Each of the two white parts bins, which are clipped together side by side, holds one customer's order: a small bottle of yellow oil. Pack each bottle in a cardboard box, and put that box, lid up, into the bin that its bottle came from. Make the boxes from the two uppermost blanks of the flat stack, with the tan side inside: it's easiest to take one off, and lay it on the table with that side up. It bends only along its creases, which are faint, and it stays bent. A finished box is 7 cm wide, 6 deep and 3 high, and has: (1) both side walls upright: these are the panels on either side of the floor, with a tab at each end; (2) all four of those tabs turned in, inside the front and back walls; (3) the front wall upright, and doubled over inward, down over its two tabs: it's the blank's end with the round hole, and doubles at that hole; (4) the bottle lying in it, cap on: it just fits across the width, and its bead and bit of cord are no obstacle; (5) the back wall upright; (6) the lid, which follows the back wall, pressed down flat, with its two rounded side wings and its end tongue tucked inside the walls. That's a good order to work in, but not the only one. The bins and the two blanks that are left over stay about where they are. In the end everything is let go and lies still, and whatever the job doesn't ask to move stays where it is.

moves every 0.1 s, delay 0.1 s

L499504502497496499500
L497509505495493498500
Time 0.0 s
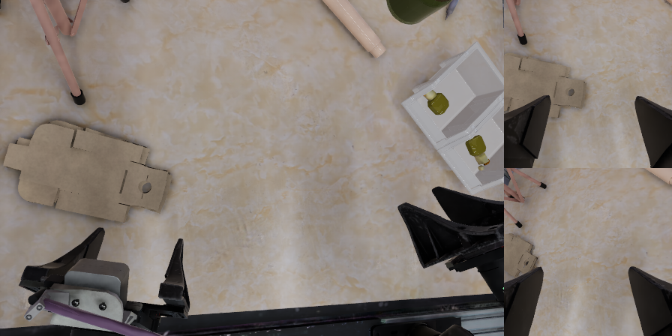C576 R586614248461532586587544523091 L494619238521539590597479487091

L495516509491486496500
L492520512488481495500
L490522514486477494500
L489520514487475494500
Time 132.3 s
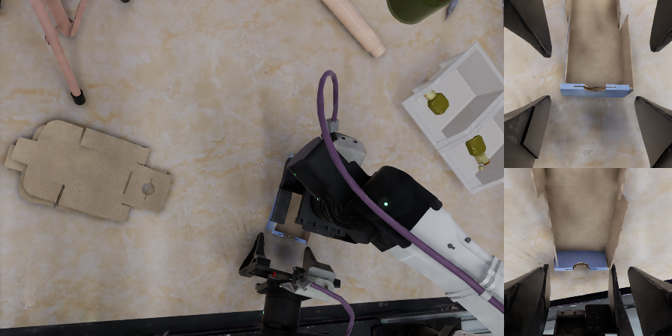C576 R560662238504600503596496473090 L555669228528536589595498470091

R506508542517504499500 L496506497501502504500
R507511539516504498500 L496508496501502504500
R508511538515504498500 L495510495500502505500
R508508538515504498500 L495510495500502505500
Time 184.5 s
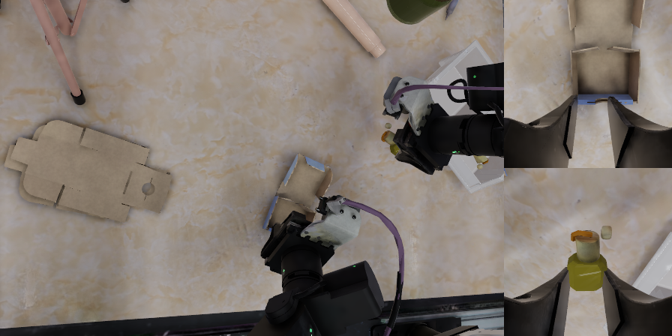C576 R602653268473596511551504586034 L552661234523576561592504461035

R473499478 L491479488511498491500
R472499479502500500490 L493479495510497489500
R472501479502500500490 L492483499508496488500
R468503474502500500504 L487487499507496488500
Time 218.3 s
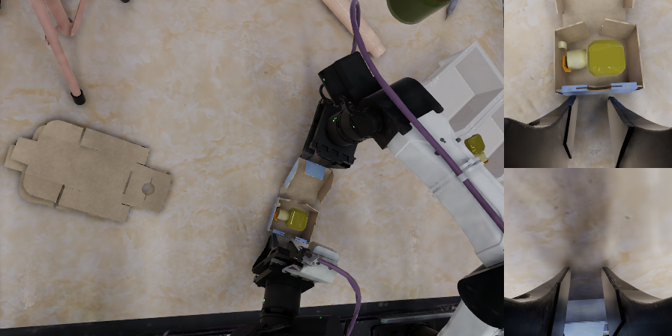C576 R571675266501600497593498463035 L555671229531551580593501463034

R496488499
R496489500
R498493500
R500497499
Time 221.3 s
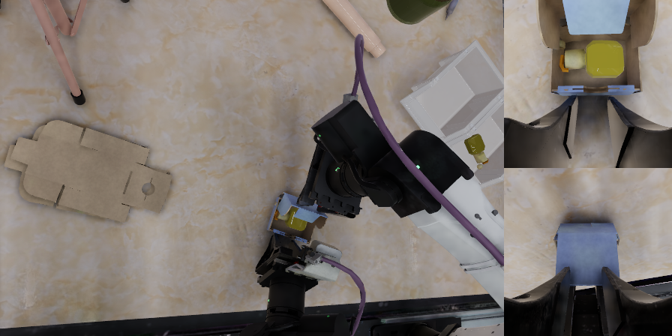C576 R562656246499600498594500467035 L556672229528552581594501467034

R501503500
R500502501
hold
hold
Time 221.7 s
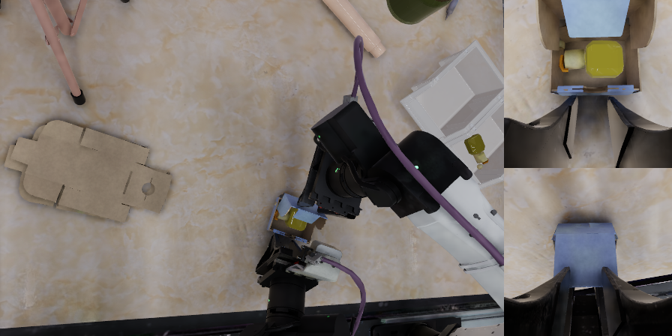C576 R562656245499600498594500467035 L556672229528552581594501467034

hold
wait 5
R499503496
R498505492
R496507487
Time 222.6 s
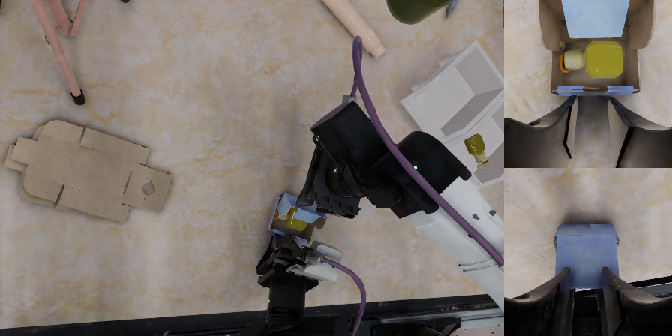C576 R562657245500600498594500467035 L556672229528551581594501467034

R494505485
R495501491
R495501492
R495502494
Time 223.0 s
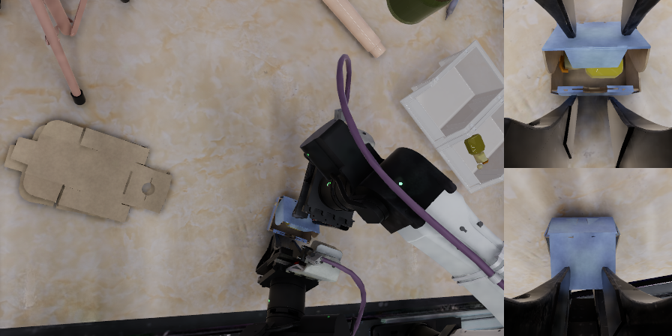C576 R561660240501600497595498468035 L556672229528551581594501467034

R496504492
R497502494
R497502496
R497503498
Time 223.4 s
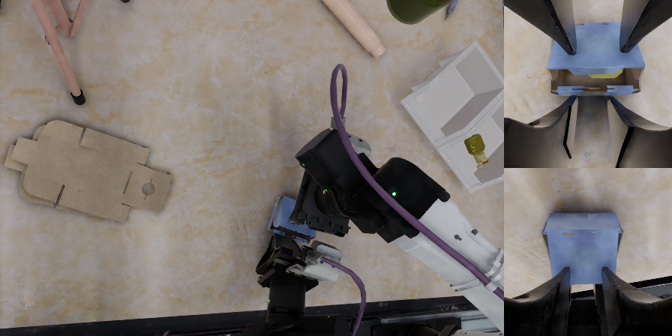C576 R560661238501600497595499468035 L556672229528551581594501467034

R497505498
R497506497
R498504498
hold
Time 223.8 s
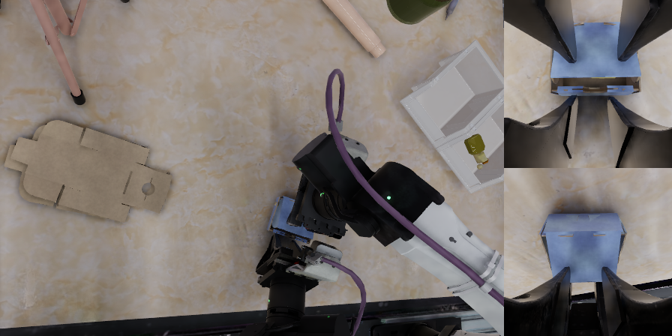C576 R560663237501600498595499467035 L556672229528551581594501467034

hold
R499498501
R499498500
R500498500
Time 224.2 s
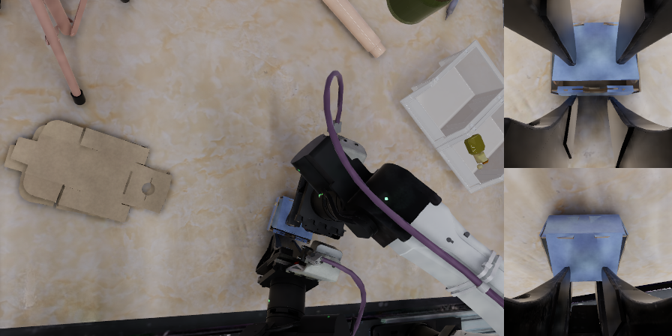C576 R559664237500600498594499467035 L556672229528551581594501467034

R500498500
hold
hold
hold
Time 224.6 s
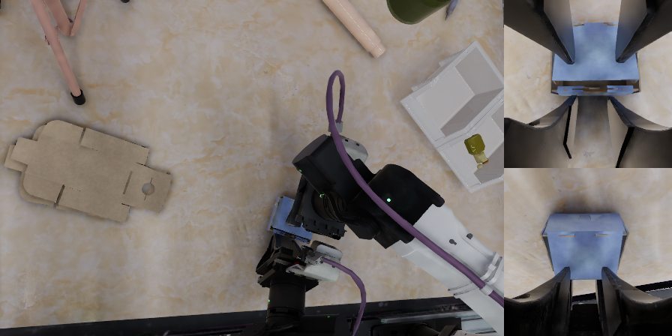C576 R559663237500600499594500467035 L556672229528551581594501467034

hold
R500504499
R500507498500499500500
R499508498
R498509499
R497508500
R498510500
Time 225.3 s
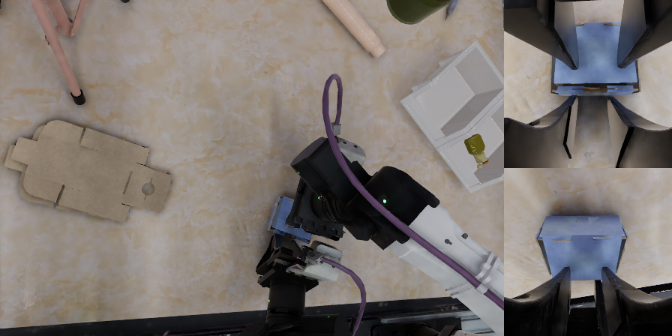C576 R560665236500600498595499467035 L556672229528551581594501467034

R498509500
R498507500
R498504501
R499504501
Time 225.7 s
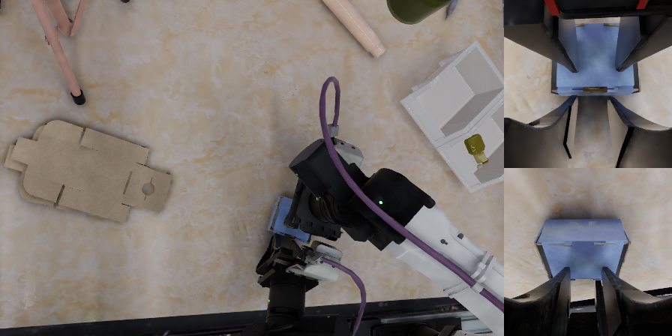C576 R559667236500600499595500468035 L556672229528551581594501467034

R499504500
R499504500
R499503500
R500503500
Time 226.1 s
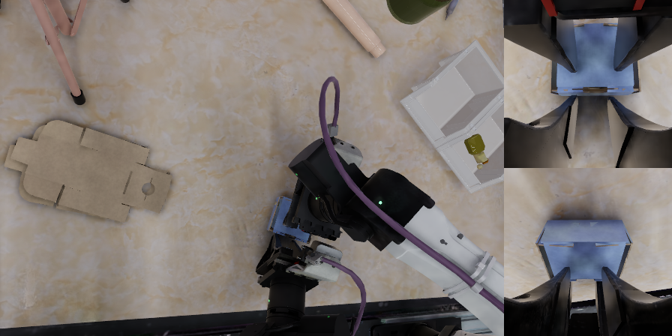C576 R559667236499600499595500468035 L556672229528551581594501467034

R500503500
R500503500
R500503500
R500503500
R500503499
R500503500
R500503500
R500502500
R500502500
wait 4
R500497500 L499499495
R500492500 L497497490
R500486500 L495493484
R500481500 L491491480
R500480500500499500507 L484490483
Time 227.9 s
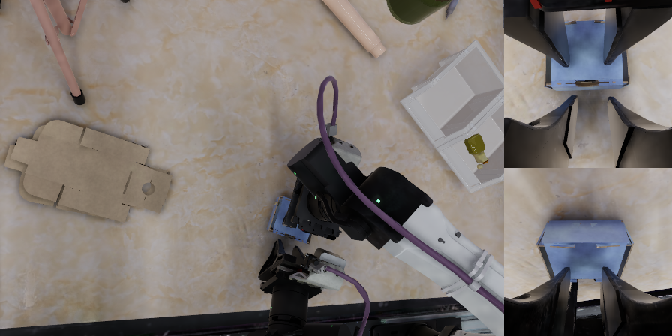C576 R559667236500600498595500468035 L557669226530550581594500465034

R501480501500499500507 L477492487499497503500
R502483500500500500520 L463493497499496504500
R502486500500500500515 L453494504499497505500
R502488500500500500510 L457499506499498505500
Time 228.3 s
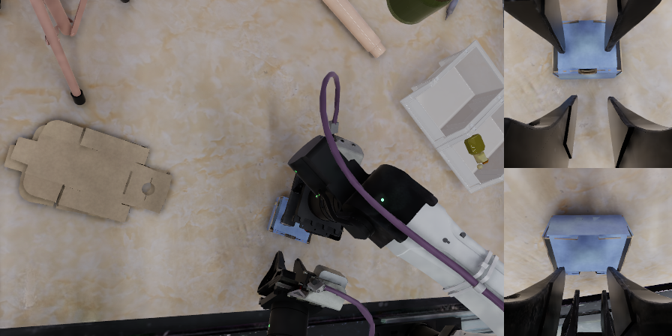C576 R559664237500600498595499468050 L554663222532549581594497465034

R502489501500500501515 L458500512496498506500
R502489502501500501515 L458504515492500509500
R502489502501500501511 L453506516488502511500
R501490503501499501515 L452507515485504512500
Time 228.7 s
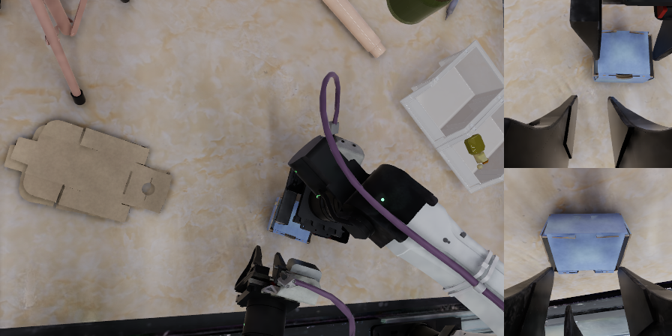C576 R559664236501600498595499468069 L542657227528550582595496471034

R501491503501499501515 L455510512483506512500
R501493503504499500517 L460516507482500510500
R502495502507500499508 L466517504482494506500
R502495503514500496505 L473513502483488502508
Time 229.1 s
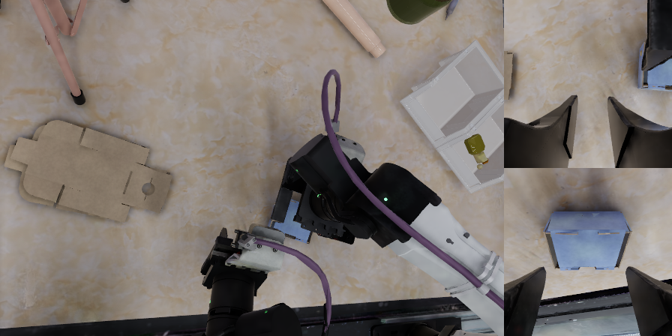C576 R559663237501600498595499469088 L528656234521560578597498476034

R502495503520500495500 L477507505484482498508
R501493503525501494500 L476504508485477495510
R501492507528502494500 L474507508485475495500
R501493512526503496500 L473510506484475495507
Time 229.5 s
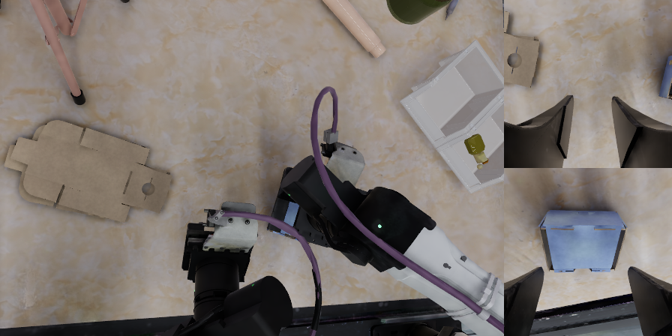C576 R559663235507599512596496472090 L520656238508567574600494494044

R502497513524504496500 L473511506484474495500
R503503513517504498500 L473510506484474494507
R502508511513504500500 L474510506485474494500
R502505510509504502500 L474510505485474493507
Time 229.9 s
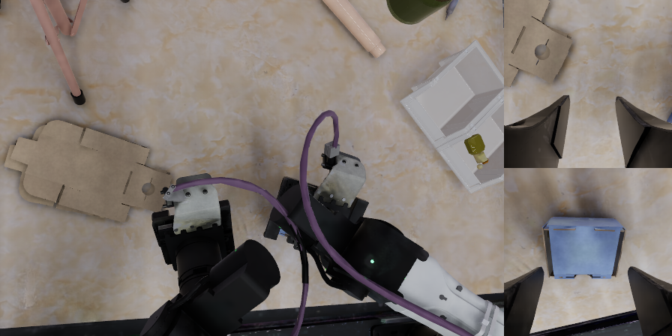C576 R559664236512595528596496472090 L511656242493574567597490521052

R501502508507503502500 L475510505485474493500
R500497508506503502500 L475510505484473493507
R500496507506503502500 L475511505484473493500
R501497506505503502500 L475512504484473493507
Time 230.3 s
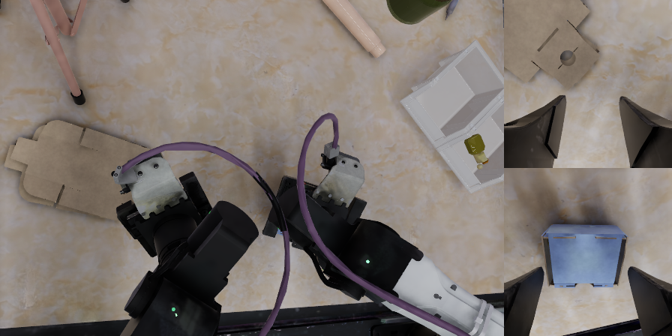C576 R559666237512595530596497471090 L503656247482581556587487547060

R501497505505502502500 L475513502484473493500
R501497504504502502500 L476513502484473493507
R501496503503501501500 L477513502484473493500
R500496503 L477515502485473493507
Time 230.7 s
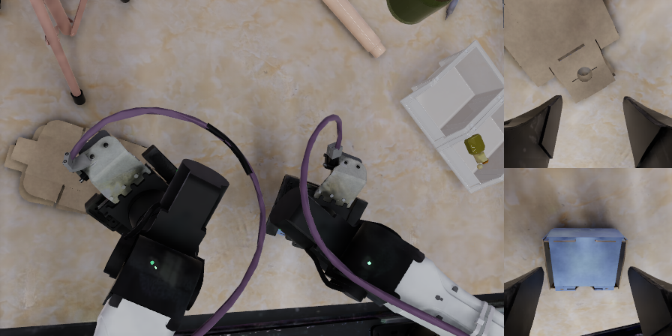C576 R560665237512594533595499469090 L494657251473587542570488570068

L478516500485474493500
L485515496487481494500
L489515495488482494500
L492516494488484494500
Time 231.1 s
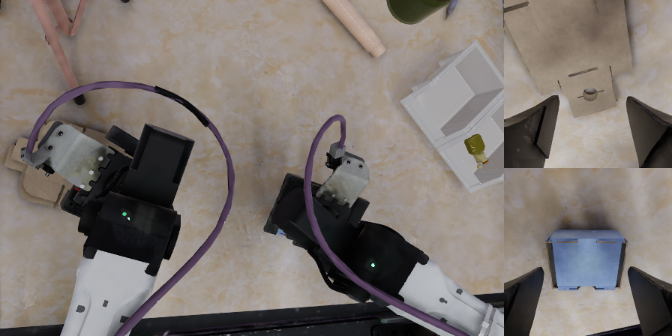C576 R559665238511593534595500469090 L487660254469591528552491585073

L492516496489483494500
L492515495489486495500
L495514493490488495507
L498513493491489495507
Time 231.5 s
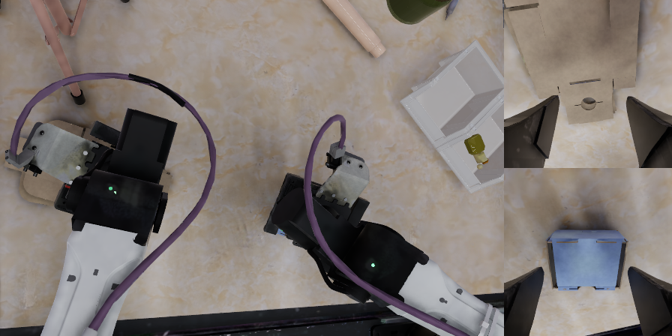C576 R559665238511593534595500469090 L485662255469593520540493592074

L498515493491489496505
L498516492491488496500
L498516492491488496500
L499512492492491496500
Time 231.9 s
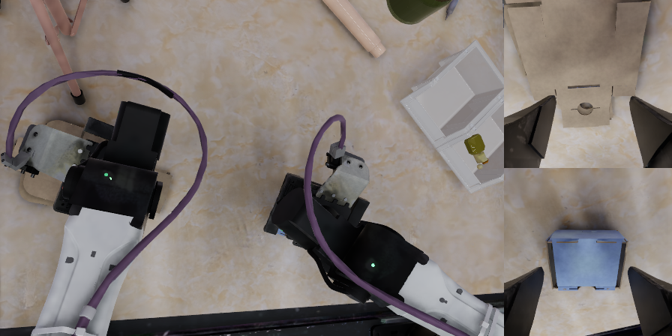C576 R559665238511593534595500469090 L484665256470594515532495595080

L499509492492493497500
L500507492493496497500
L500506492493497498500
L500507491493497498500
